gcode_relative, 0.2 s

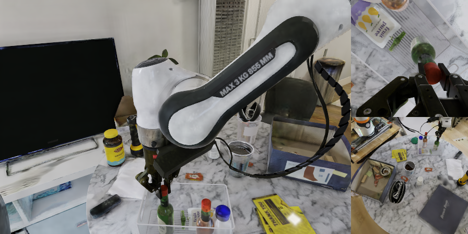R 601 349 176, -2 -1 -100, 10 100 -1, 25. Camera 280 603 606, 64 -62 -45, -71 -71 -3

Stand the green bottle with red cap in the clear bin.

G91 G1 X-0.5 Y0.4 Z-0.1 A0.1 B0.3 C0.1 S55.1
